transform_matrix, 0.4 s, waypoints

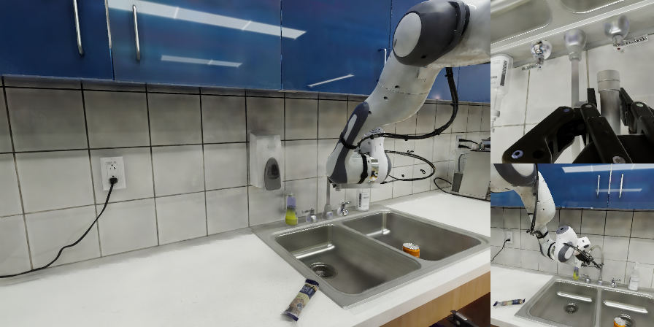R 714 -267 222, 70 -30 -65, 39 92 -1, 24. Camera -45 467 450, 92 -38 -13, -39 -92 -3
matrix: -0.604 0.390 0.695 0.714 0.250 0.921 -0.299 -0.267 -0.757 -0.007 -0.654 0.222; gripper: 0.024

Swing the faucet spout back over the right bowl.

matrix: -0.578 0.371 0.727 0.685 0.229 0.929 -0.292 -0.343 -0.783 -0.002 -0.622 0.226
